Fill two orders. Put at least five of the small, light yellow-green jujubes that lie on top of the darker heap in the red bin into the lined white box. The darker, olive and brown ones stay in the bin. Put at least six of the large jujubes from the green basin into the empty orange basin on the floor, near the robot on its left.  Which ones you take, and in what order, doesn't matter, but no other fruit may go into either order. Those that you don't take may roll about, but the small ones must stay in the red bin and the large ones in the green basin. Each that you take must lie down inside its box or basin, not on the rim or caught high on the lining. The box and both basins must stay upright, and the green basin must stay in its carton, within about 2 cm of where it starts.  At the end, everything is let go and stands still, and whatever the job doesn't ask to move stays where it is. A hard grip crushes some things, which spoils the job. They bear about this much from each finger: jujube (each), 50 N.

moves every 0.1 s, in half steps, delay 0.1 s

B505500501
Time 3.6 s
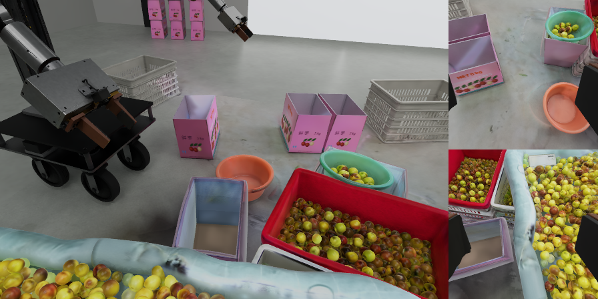C534 R446570366569567472467496406072e322526409 L526572583570567475467500406072e404526632 E500558

L501498504 B510499499
L501498504 B515499499
B518499498
B519498498
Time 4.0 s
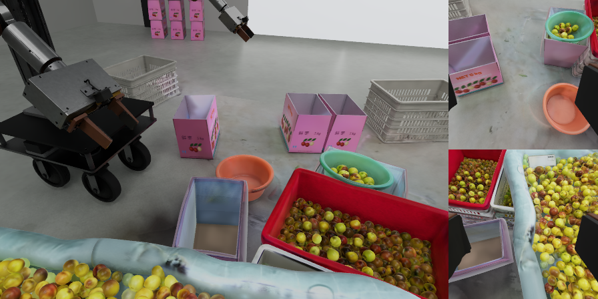C534 R448570365569567472467496406072e323526408 L528572582570567475467500406072e405526632 E500558

B519498497
B519498497
B519498497
B519498497
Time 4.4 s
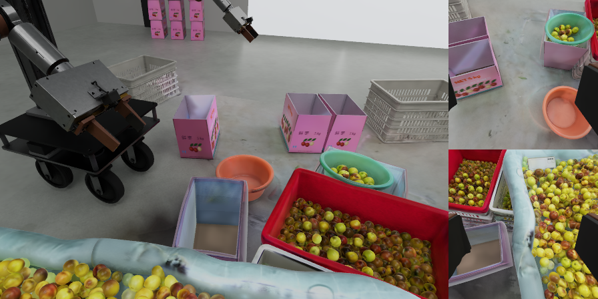C534 R452570362569567472466496406072e328526407 L532572580570567475467500406072e410526629 E500558

B519498497
B519498497
B519498497
B519498497
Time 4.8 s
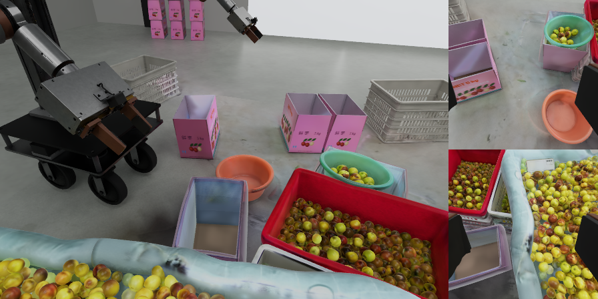C534 R456570360569567472466496406072e331526405 L537572577570567474466500406072e415526627 E500558

B519498497
B519498497
B519498497
B519498497
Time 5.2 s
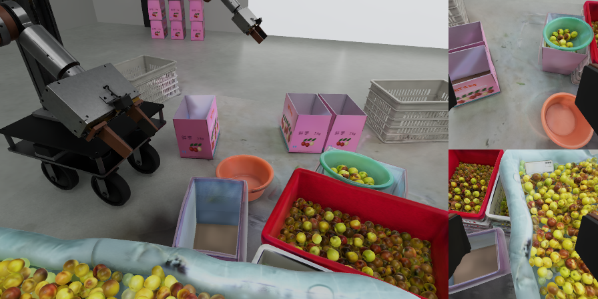C534 R459570357569567471465496406072e335526403 L542572574570567474466500406072e420526625 E500558

B519498497
B519498497
B519498497
B519498497
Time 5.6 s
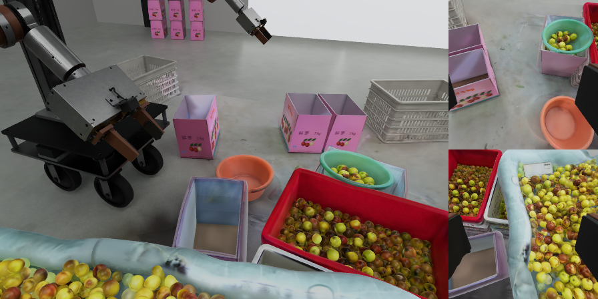C534 R463570355569567471465496406072e339526401 L546572571570567474465500406072e425526622 E500558

B519498497
B519498497
B519498497
B519498497
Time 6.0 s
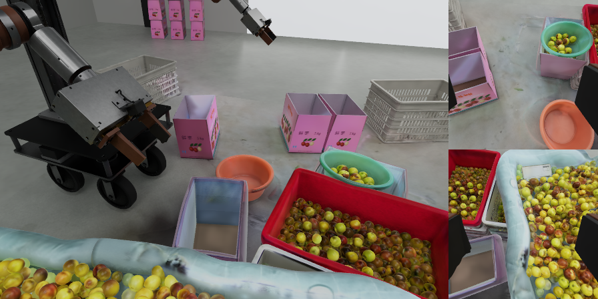C534 R466570352568567471464496407072e343526398 L551572567570567473465500406072e430526620 E500558

B519498497
B519498497
B519498497
B519498497
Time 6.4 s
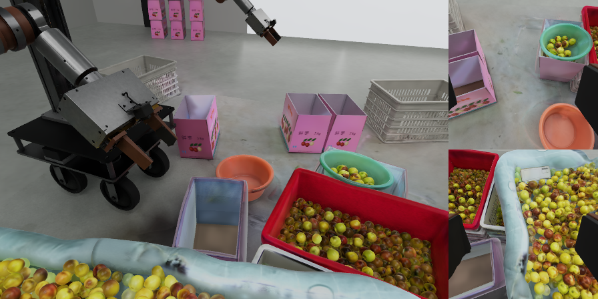C534 R470570349568567470464496407072e347526396 L556572564569567473464500407072e435526617 E500558

B519498497
B519498496
B519498496
B519498497
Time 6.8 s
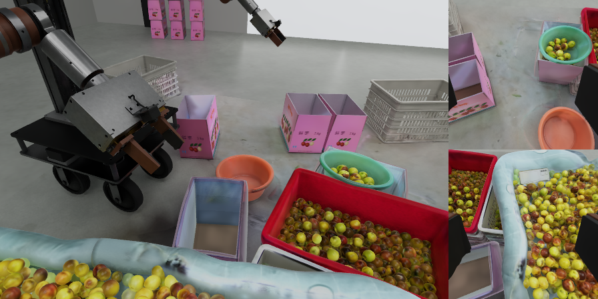C534 R473570346568567470463496407072e350526394 L560572561569567473464500407072e440526615 E500558

B519498497
B519498497
B519498497
B519498497
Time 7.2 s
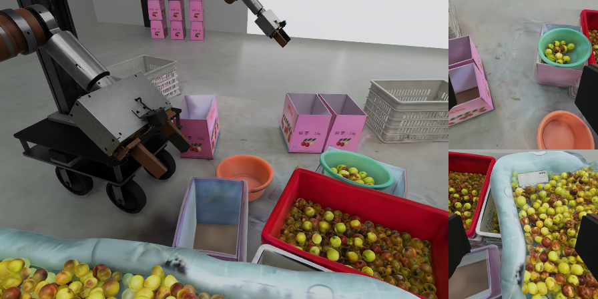C534 R477570343568567470463496407072e354526392 L565572558569567472463500407072e445526612 E500558

B519498497
B519498497
B519498497
B519498497
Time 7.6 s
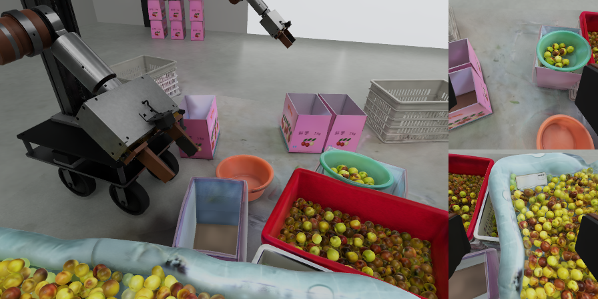C534 R480570341568567469462496407072e358526390 L570572554569567472463500407072e450526609 E500558

B519498497
B519498497
B519498497
B518498497
